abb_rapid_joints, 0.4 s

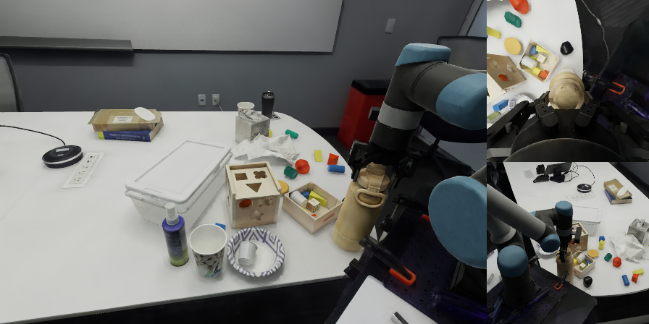R joints -220 -105 153 -138 -90 26, 277 -56 222, -1 0 -100, -91 -41 0, 73. Camera 173 519 590, 57 -61 -56, -71 -70 4
MoveAbsJ [-219.8,-105.2,153.4,-138.0,-90.0,25.8], vmax, fine, tool0;
g_MoveTo 73.1;

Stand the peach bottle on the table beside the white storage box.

MoveAbsJ [-219.8,-107.1,152.6,-135.6,-90.1,25.7], vmax, fine, tool0;
g_MoveTo 28.9;
